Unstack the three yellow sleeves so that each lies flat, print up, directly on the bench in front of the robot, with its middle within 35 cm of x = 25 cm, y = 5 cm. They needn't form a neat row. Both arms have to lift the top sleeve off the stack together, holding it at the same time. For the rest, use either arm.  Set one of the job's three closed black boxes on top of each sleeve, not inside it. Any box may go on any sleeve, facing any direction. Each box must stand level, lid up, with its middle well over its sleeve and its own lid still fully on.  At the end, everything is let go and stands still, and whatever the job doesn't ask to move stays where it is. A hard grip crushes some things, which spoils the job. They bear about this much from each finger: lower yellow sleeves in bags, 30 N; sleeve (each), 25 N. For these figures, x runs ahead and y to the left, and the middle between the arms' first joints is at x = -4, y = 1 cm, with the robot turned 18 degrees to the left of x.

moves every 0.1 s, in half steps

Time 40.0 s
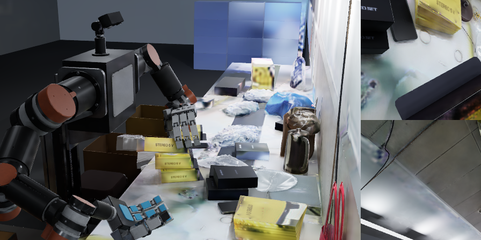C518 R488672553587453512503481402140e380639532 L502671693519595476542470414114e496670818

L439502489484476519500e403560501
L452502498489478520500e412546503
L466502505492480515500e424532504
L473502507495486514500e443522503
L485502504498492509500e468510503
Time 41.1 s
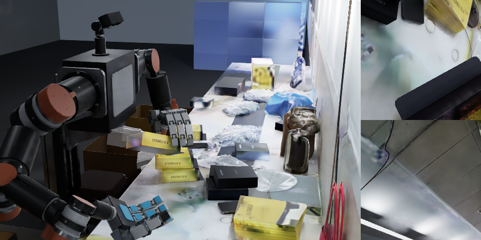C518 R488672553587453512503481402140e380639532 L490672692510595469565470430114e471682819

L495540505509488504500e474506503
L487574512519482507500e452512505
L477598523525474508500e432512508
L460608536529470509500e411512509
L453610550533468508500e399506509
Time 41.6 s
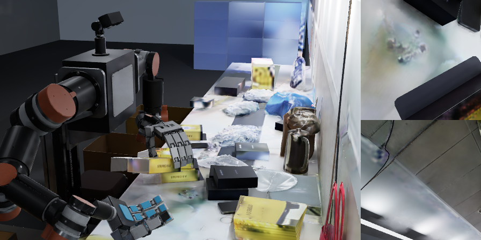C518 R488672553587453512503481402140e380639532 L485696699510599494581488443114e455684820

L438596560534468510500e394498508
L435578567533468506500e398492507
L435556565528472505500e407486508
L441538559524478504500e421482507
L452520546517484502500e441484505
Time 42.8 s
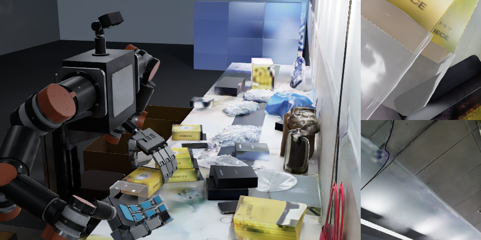C518 R488672553587453512503481402140e380639532 L467713719502597526595506469114e427681822

L501524496499500498500
L503526497
L502516499
L502514499
L500520500
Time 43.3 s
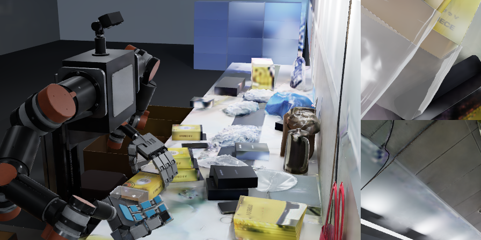C518 R488672553587453512503481402140e380639532 L467719718503597525595505469114e430682823

L501516502
L502510501
L499506502502502499527
L495502503502502499527
L497500503500500500517e509502502
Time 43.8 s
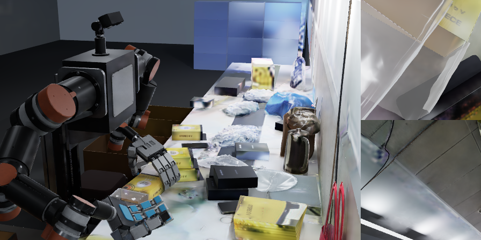C518 R488672553587453512503481402140e380639532 L466721719504596526595505468131e431682823

L499500502500500500511e511502501
L500500500500500500505
hold
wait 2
L500488500
L500476500
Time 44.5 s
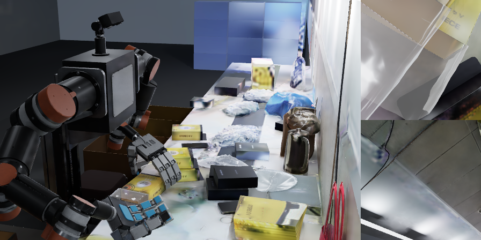C518 R488672553587453512503481402140e380639532 L467720719504596526595505468139e432682823

L498460499
L498448499
L491430484485506498500
L488412470474514497500
L494450485487508497500
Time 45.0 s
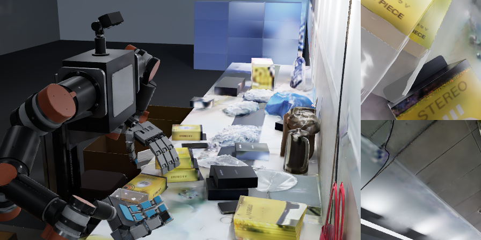C518 R488672553587453512503481402140e380639532 L465703715507598516593500463140e430681824

L499492498e515504502
Le515504502
hold
hold
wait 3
L522496504502498491500e511502501
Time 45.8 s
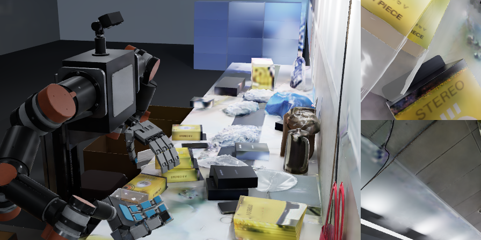C518 R488672553587453512503481402140e380639532 L466702716508598516593498463140e434682823

L586482520512494466500e537508498
L662452541522484434500e568514492
L715404560526474410500e594514489
L733346582532464396500e614508486
L714290602532452388500e626498483
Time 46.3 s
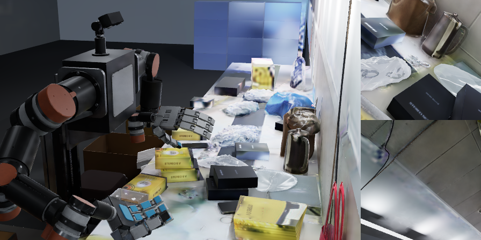C518 R488672553587453512503481402140e380639532 L517673733566558548573436477140e455684821

L665248613527444385500e632484483
L602232616523438392500e628472482
L540248609516438405500e616464483
L494292593509446419500e596462489
L473350569504458439500e571466493
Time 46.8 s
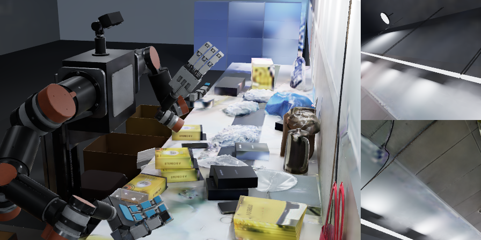C518 R488672553587453512503481402140e380639532 L533609762545487588503401483140e485677817

L475418540501474465500e540478495
L491472513499490488500e515492496
L499496502
hold
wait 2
L497498503505494497500e502500508
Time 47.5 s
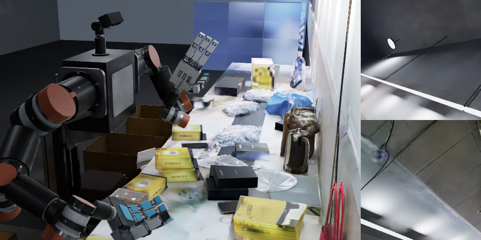C518 R488672553587453512503481402140e380639532 L531602766535482592494402483140e490674818

L484496510523478484500e505496528
L466496513543456466500e510492553
L450504507557440451500e515484571
L438522492569432440500e515476585
L434550472574428430500e513468594
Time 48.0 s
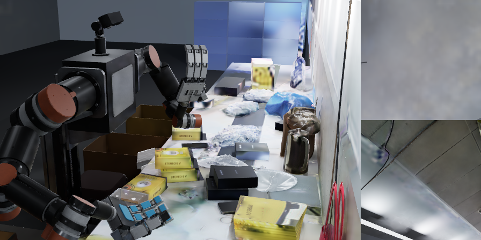C518 R488672553587453512503481402140e380639532 L517605765468436570479433429140e493670835

L444586461577430425500e510460592
L461618463577438425500e508454593
L483636474574448428500e504452584
L499634490564460437500e500454568
L509612504548472454500e499464550
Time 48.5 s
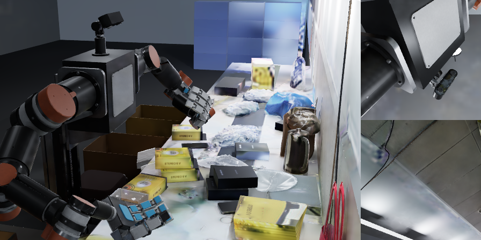C518 R488672553587453512503481402140e380639532 L509638758409459497503502400141e494659856

L508568508528484474500e500478529
L505522505510496491500e501492510
hold
hold
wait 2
L493504498501500496500e500500500
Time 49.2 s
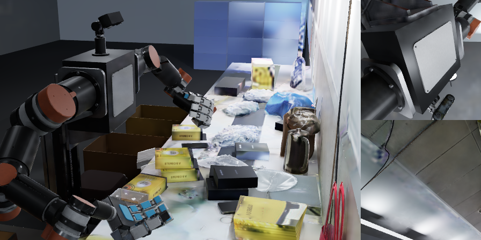C518 R488672553587453512503481402140e380639532 L510644759406466489507510401141e494656859

L479514491504500482500e502498499
L461526486507500465500e506496498
L450540482511500449500e508494498
L448558483512502437500e512492497
L453574486511502427500e515492494
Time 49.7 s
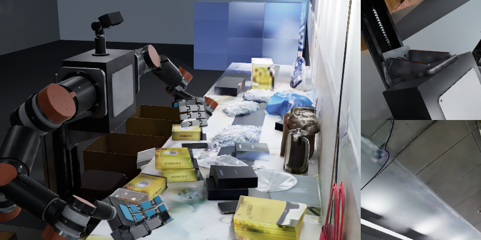C518 R488672553587453512503481402140e380639532 L498657755402515489513515402141e496655858

L464588489511502418500e515490496
L482598495510504414500e515488494
L504600501508506413500e517488493
L526596505506506414500e515488494
L543588507505508418500e515488494
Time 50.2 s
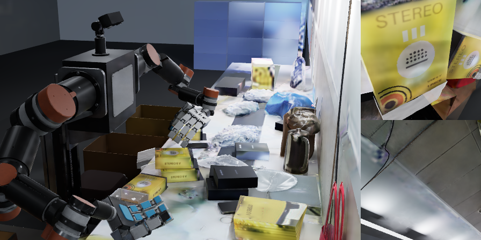C518 R488672553587453512503481402140e380639532 L497682754441581495520508402141e500652857

L555574510504508424500e513490494
L561556511503508433500e512490497
L556542510502508446500e511492495
L545526506502506460500e507494496
L528514503501504479500e504496499
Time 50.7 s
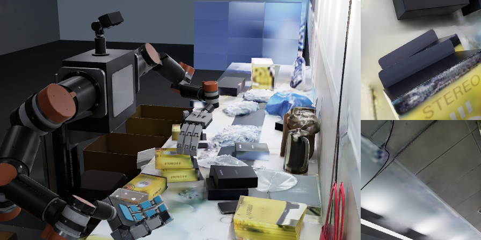C518 R488672553587453512503481402140e380639532 L512698757497600500515500401141e503650856

L509504502500502494500e502498499
hold
hold
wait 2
L499504498
L495506495
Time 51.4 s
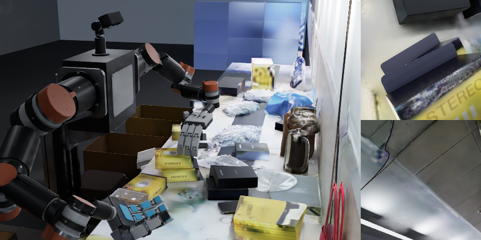C518 R488672553587453512503481402140e380639532 L513699757500600500514500401141e503650855

L495514497
L500524500
L500528500
L498526499
L498526499
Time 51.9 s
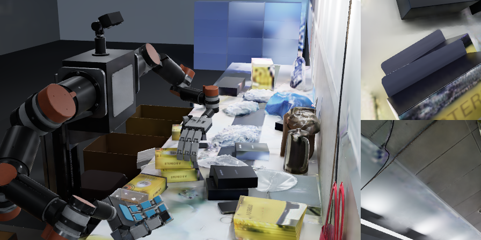C518 R488672553587453512503481402140e380639532 L512705756500600500514500401141e502653853

L500526500
L499524498500500500493
L498524494500500500493
L499516496
L499504498500500500476
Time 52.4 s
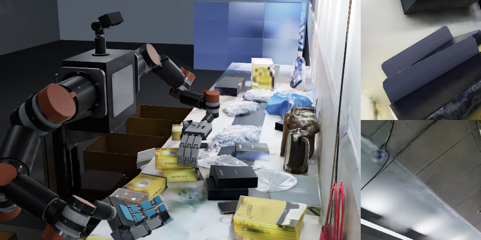C518 R488672553587453512503481402140e380639532 L512711756500600500514500401133e501656851

L500500500500500500476
hold
L500500500500500500505
hold
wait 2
L500494500
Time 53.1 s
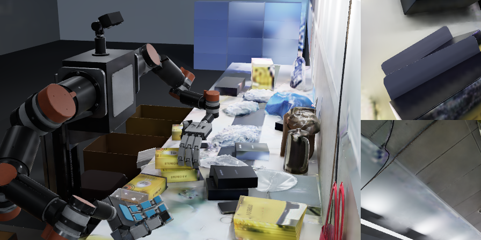C518 R488672553587453512503481402140e380639532 L512711756500600500514500401112e502655851

L500490500
L500476500
L500464500
L505448472499486498500
L507432442499472498500
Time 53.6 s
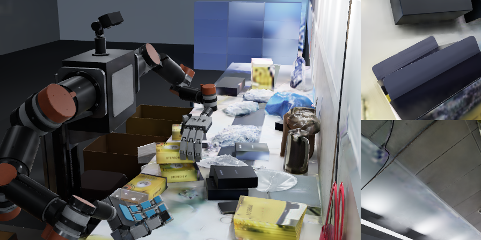C518 R488672553587453512503481402140e380639532 L513700751500600500522500403112e502652854

L501462467500486500500
L499494496e507488502
Le505490503
hold
hold
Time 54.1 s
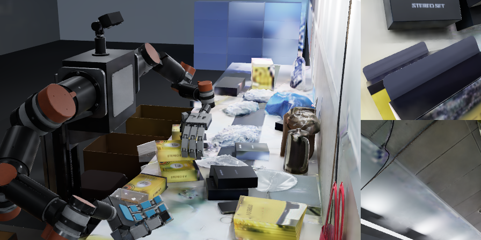C518 R488672553587453512503481402140e380639532 L513697748500600500525500403112e503650855

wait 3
L501500487498498499500e499504496
L507496457490492501500e502514483
L510494421482486503500e505524464
L514494389478480504500e506534445
L514496368477476506500e505540426
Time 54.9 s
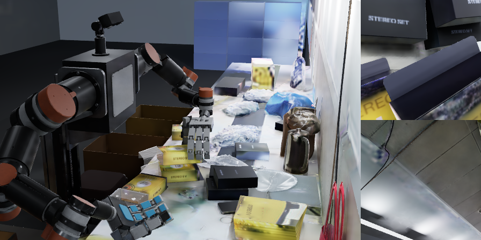C518 R488672553587453512503481402140e380639532 L517696728500599485539487409112e504655845

L512504360481472507500e502542415
L506516360490468509500e497538405
L494530363496470509500e493534398
L483540374504474507500e488528395
L468548390512476507500e485520398
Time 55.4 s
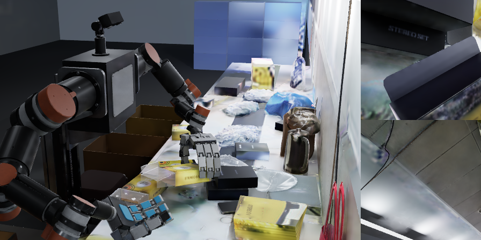C518 R488672553587453512503481402140e380639532 L517705691500598482565486425112e502664819

L457550408518482505500e481512406
L449548427521488503500e481506416
L452540447520492499500e481502430
L460528465515496500500e485500450
L474514480508498500500e488500472
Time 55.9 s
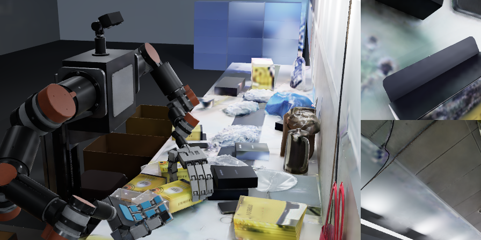C518 R488672553587453512503481402140e380639532 L506715676500600499572499430112e498666800

L490506492e495500489
hold
hold
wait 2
L499512498502500501500
L501524498
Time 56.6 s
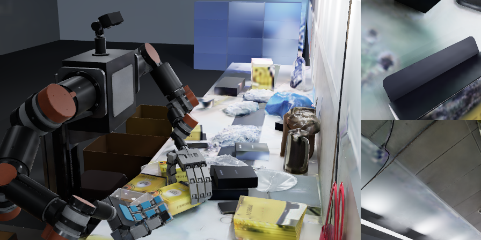C518 R488672553587453512503481402140e380639532 L506718675500600501572501431112e497666798

L503524495504500501500
L501520498
L501516498
L500522500
L500516500
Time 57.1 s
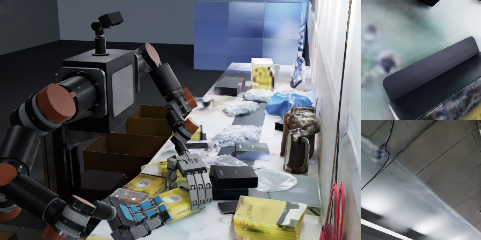C518 R488672553587453512503481402140e380639532 L506723675500600503572502431112e495667796

L500510500
L499506502500498500529
L496502507500498500529
L497500505500500500518
L500500500500500500511
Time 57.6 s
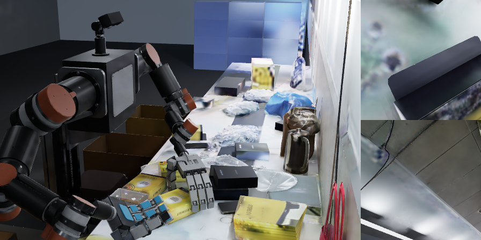C518 R488672553587453512503481402140e380639532 L506725676499600503573502431138e494668797

L500500500500500500505
hold
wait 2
L500488500
L500476500
L502460499
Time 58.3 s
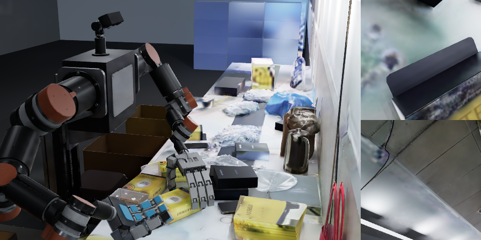C518 R488672553587453512503481402140e380639532 L505721676499600503573503431140e497665798

L502448499
L518432512499508502500
L535420524499516504500
L547416529498518501500
L545416527498518501500
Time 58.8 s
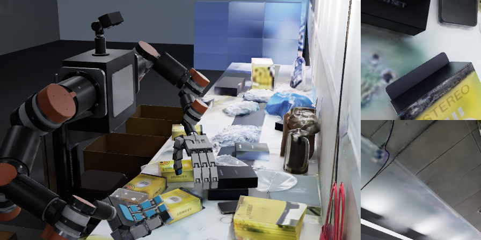C518 R488672553587453512503481402140e380639532 L512700680495600501564504423141e515645802

L545416527499518502500
L547414529499518502500
L529454517500508500500
L511492503
hold
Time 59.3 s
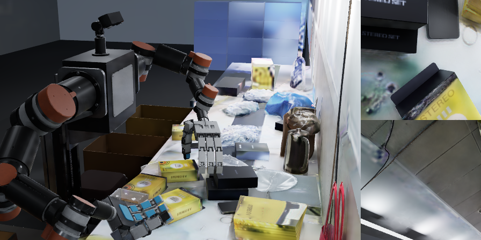C518 R488672553587453512503481402140e380639532 L518687685493600501556505418141e523627805

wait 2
L501498498e500502500
L503494497497502497500e499506502
L507490494493506489500e497512505
L512488492491508488500e497516503
L516488491490508486500e495520505
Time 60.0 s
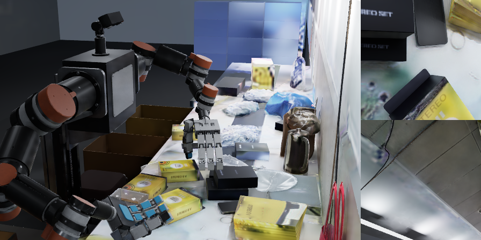C518 R488672553587453512503481402140e380639532 L520685683501600496552496415141e522629805

L521488494491508482500e496522507
L526488497490510478500e494524510
L532490502491510475500e492528510
L539496506493508475500e492530510
L545502513497506474500e490530511
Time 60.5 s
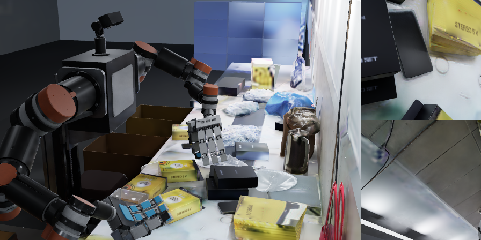C518 R488672553587453512503481402140e380639532 L528683683521597487542479412141e521636807

L551510519501506473500e490530511
L557516526502506470500e490528511
L561522533505502474500e491528513
L562528539510500475500e489526511
L561532544512500476500e490524511
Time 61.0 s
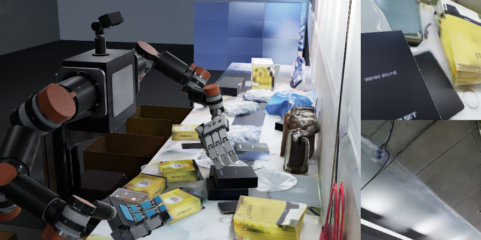C518 R488672553587453512503481402140e380639532 L546689693548587492531474408142e518644811

L558532546513500480500e490522511
L554532548512498484500e490520511
L549528545513496486500e492518510
L540524539511496489500e494514508
L529518530508498492500e495510505
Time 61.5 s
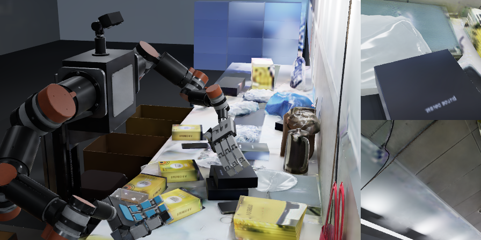C518 R488672553587453512503481402140e380639532 L558696704560580502530481406142e516648813

L517510518505498497500e497504503
L506502507e499502502
hold
hold
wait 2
L496504501
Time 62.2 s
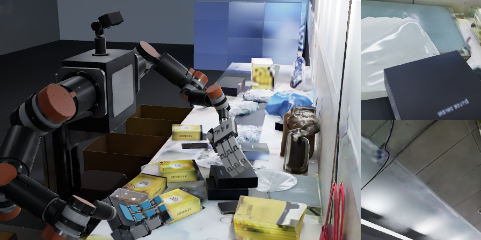C518 R488672553587453512503481402140e380639532 L560697706561579505530482406142e515649813

L494506500499502498500
L496514499
L498520501
L500520500
L500516500
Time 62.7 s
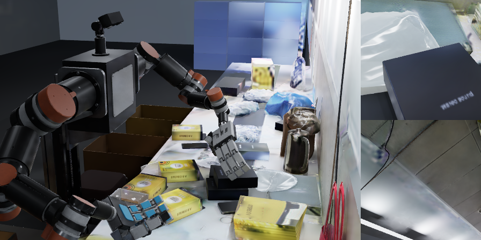C518 R488672553587453512503481402140e380639532 L560702706562578504529482406142e514651812

L498514501
L500514500
L499512498
L498510499
L500510500
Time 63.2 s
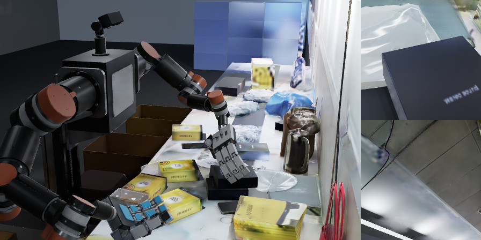C518 R488672553587453512503481402140e380639532 L560705706562578504529482406142e513653811

L500510500
L500508500
L500508500
L500506500
L499504498500500500493
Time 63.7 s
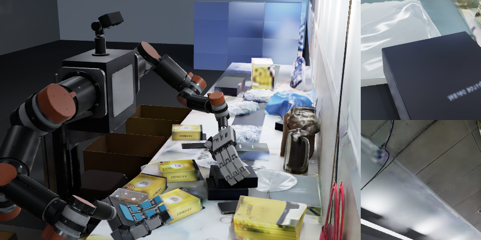C518 R488672553587453512503481402140e380639532 L560707706562578504529482406139e512653810

L499504498500500500493
L499506498
L499506498
L499504498
L499504498
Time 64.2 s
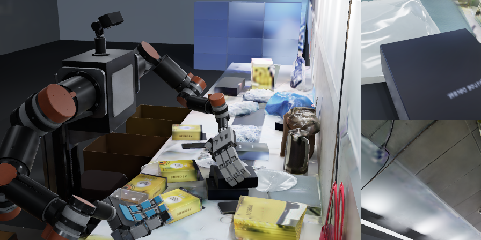C518 R488672553587453512503481402140e380639532 L560708706562578504529482406133e512654809

L499504498
L500504500
L500504500
L499504498
L499504498
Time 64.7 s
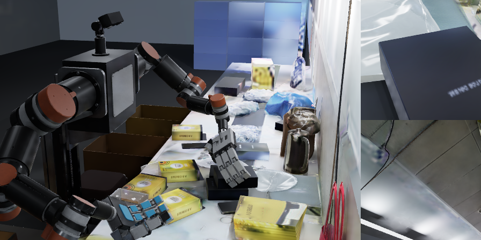C518 R488672553587453512503481402140e380639532 L560709705562578504529482406133e512654808

L499504498
hold
L500500500500500500466
L500500500500500500466
hold
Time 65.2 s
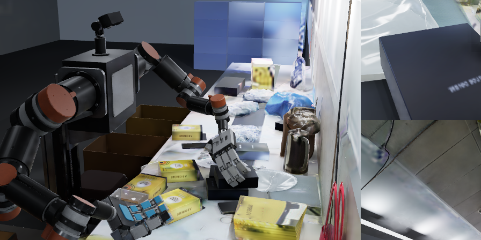C518 R488672553587453512503481402140e380639532 L560710705562578504529482406103e511654808

L500500500500500500506
L500500500500500500505
L500500500500500500505
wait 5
L487500499
L477500498
L473502499
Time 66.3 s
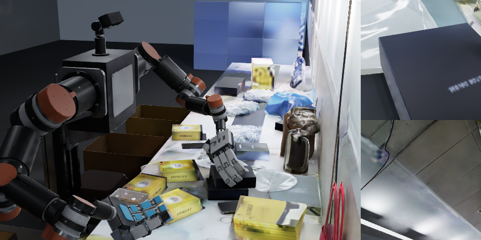C518 R488672553587453512503481402140e380639532 L556710705562579504529482406104e511655810

L473500499501500502500
L483500498
L483500498
L475500499
L473500499501500502500
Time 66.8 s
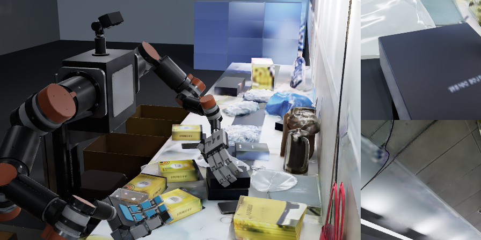C518 R488672553587453512503481402140e380639532 L550709704561579504530482406104e510657814

L473500499
L483500498
L483502498
L477500498
L473500499499500502500
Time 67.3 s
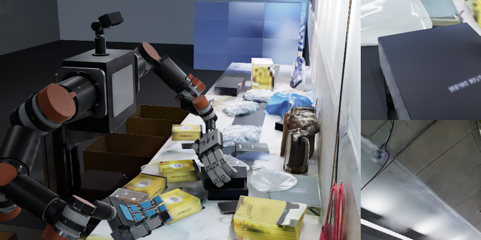C518 R488672553587453512503481402140e380639532 L544709704560580504530482406104e509657816

L473500499
L484500500
L483500498
L477500498501498502500
L473500499
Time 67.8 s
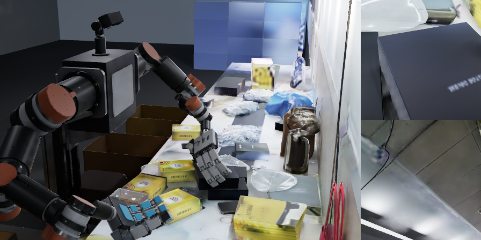C518 R488672553587453512503481402140e380639532 L538709703558581505531483407104e509657818

L477498498501500502500
L493492496498498517500
L507486494496494530500
L512484492496490532500
L512486492496488532500
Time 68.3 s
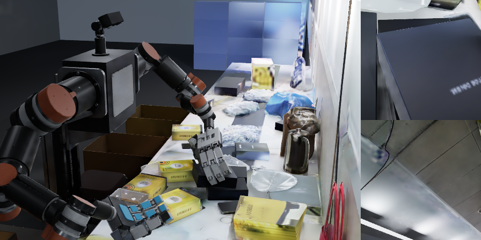C518 R488672553587453512503481402140e380639532 L537707702541591505538488408105e510656817

L514484492494486533500
L514482492494486531500
L517482493493484529500
L519482493493482529500
L519484493493480527500
